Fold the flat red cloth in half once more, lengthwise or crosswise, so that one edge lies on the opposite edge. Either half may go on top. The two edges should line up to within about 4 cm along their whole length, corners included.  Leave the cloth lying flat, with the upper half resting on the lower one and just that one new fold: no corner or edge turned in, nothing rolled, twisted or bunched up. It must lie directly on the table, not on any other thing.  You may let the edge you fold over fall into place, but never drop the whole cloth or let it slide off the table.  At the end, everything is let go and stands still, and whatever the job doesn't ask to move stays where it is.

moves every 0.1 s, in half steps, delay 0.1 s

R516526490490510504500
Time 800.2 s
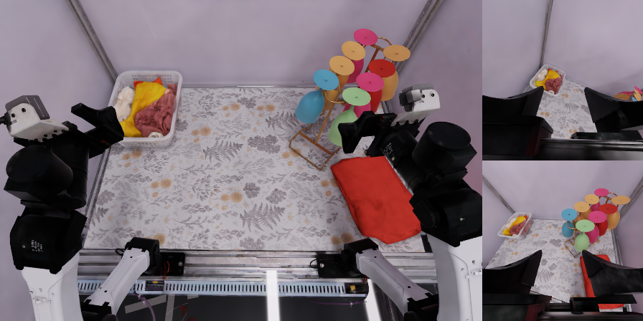C560 R566627347485520597599509513091 L422612348480498598593469519091

R530550480482520510500
R532554478480520510500
R544564475476528512491
R550564469476532514491
R544558475478530512493
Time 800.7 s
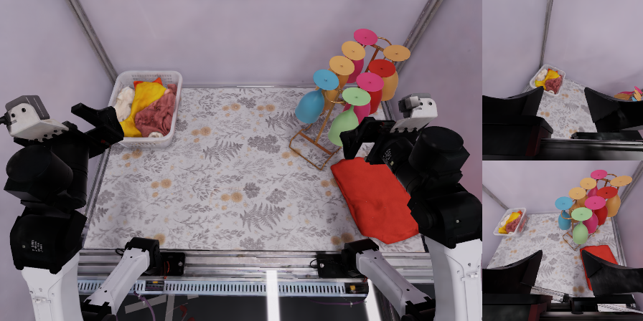C560 R569634345490529595599513506089 L422612348480498598593469519091

R546566473476530514494
R546568471474532514495
R542562475476528514500
R534566470474526514495
R534568468474526516495
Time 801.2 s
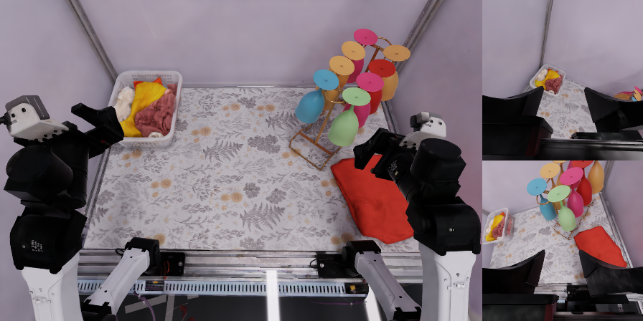C560 R578647340508544590596519482077 L422612348480498598593469519091

R530562470478522514500
R532568466476524516494
R530568464474522518495
R522558470478518516500
R524564468476518516495
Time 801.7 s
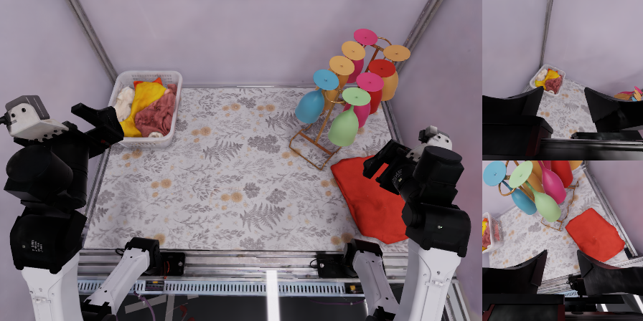C560 R587659334520558579589523460068 L422612348480498598593469519091

R522568468476516514495
R520560472478514512500
R522562470478516512494
R524564468476514512494
R522558472478514512500
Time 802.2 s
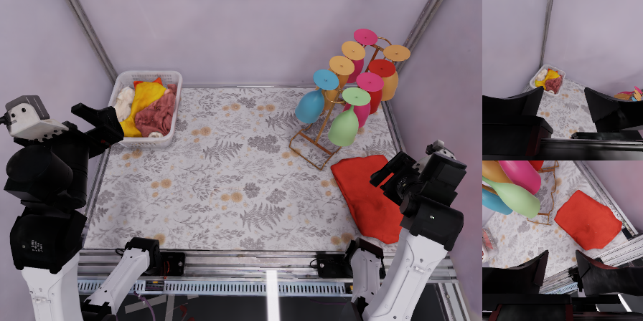C560 R592669330525570567580524445062 L422612348480498598593469519091

R526564470476516512495
R526566472474516514495
R522560474478512512500
R528564472474518514495
R530566470474518514495
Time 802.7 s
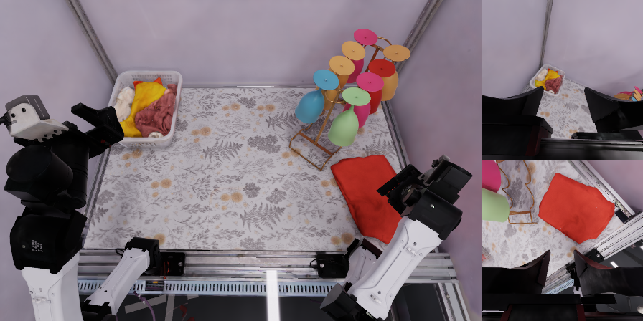C560 R599681324528581552568521430053 L422612348480498598593469519091

R524558474478516510500
R532564468474520510494
R536564468474522508494
R538558470476520506500
R546562469474524506495
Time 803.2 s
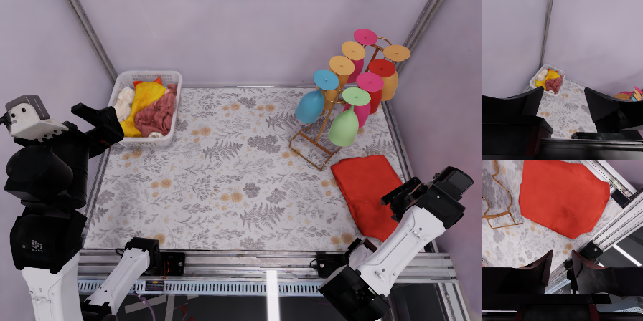C560 R603694319524591534556516418043 L422612348480498598593469519091

R548564469472524506495
R544558473476522504500
R542562471476522504500
R542564473478522502500
R542570471478524502500
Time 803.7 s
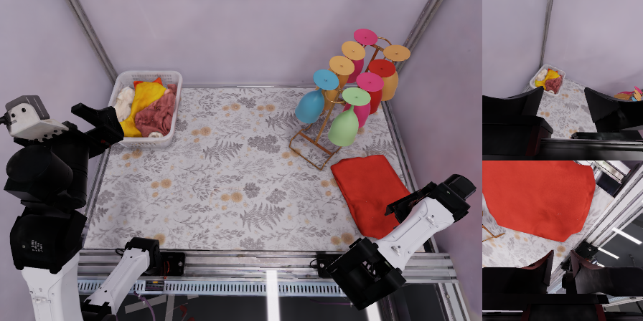C560 R610706315519597516543506410038 L422612348480498598593469519091

R532550478482518500500
R530540482486516498500
R528532486488514496500
R524540482488514500500
R518538480486514500500
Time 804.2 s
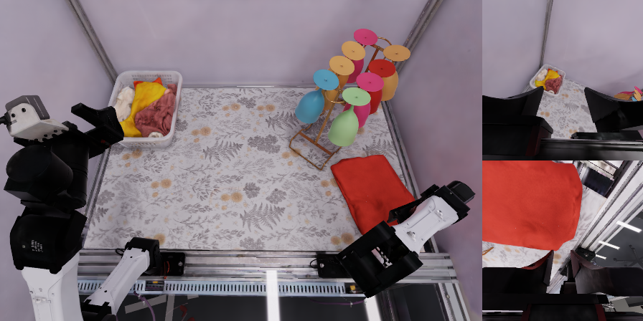C560 R614715312518598507536500407038 L422612348480498598593469519091

R516530482488512500500
R516524484490510498500
R514522486490510498500
R510522484490510500500
R510520484490508500500
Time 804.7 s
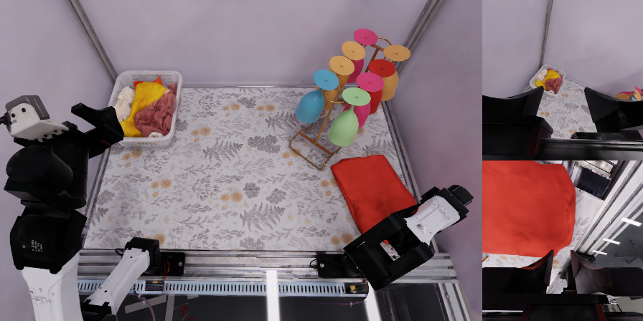C560 R616721311516599501531496405038 L422612348480498598593469519091

R508520484490508500500
R506514484492508500500
R502510486492506500500
R502504486494506500500
R500504488494504500500
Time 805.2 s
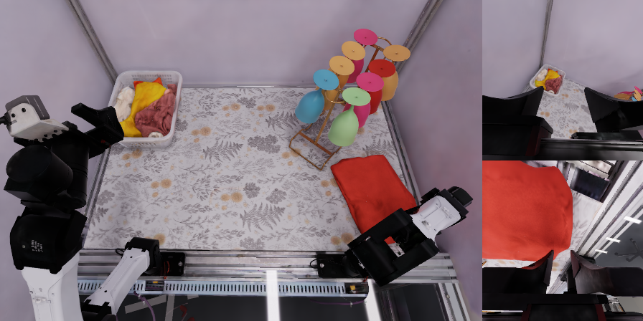C560 R617723310516599499529495405038 L422612348480498598593469519091

R500504486494504500500
R498504488492504500500
R498504488492504500500
R498504486492504500500
R498504486494504500500
R498504486494504500500
R496504488494502500500
R496504488494502502500
R496504488494502502500
R498502488494502500500
R498502488494502500500
R498502488494502500500
R496502488494502500500
R496502488494502500500
R496502490494502500500
